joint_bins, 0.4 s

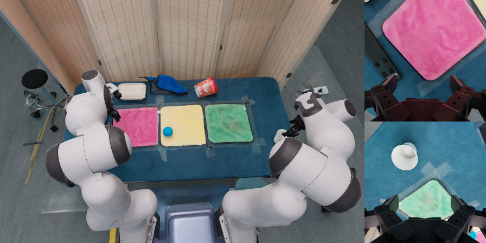R joints -8 -5 -33 -137 25 129 25, 402 -517 226, 24 29 -93, -78 62 -1, 85. L joints 14 3 3 -130 -1 133 11, 498 404 203, 0 -1 -100, -62 -79 1, 85. Camera -138 36 1228, 50 -1 -86, -1 -100 0

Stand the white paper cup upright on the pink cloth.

127 127 129 128 128 128 128 255 130 159 133 158 124 129 100 255
